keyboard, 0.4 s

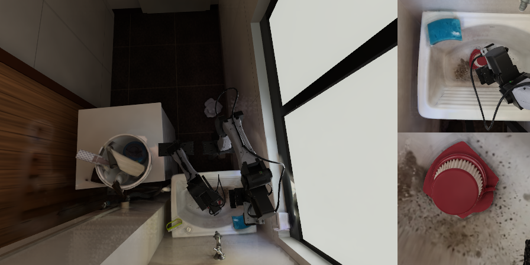R 85 1305 -201, 17 95 -28, -86 0 -50, 90. L 190 792 -132, 4 88 -47, -100 1 -6, 94. Camera 1228, 0 98 20, 100 0 0

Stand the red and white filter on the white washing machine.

R> x1
